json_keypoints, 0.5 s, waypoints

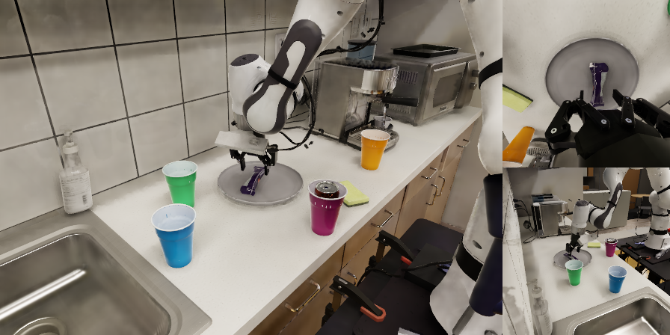R 611 -110 188, 10 -22 -97, 92 38 1, 70. Camera 5 545 654, 61 -65 -46, -73 -69 0
{"arm": {"points": [599.0, -83.3, 304.1, 569.1, -127.3, 187.4, 652.5, -93.0, 188.0]}}

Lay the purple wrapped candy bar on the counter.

{"arm": {"points": [608.9, -92.2, 270.0, 579.9, -139.2, 154.2, 662.4, -102.0, 153.9]}}
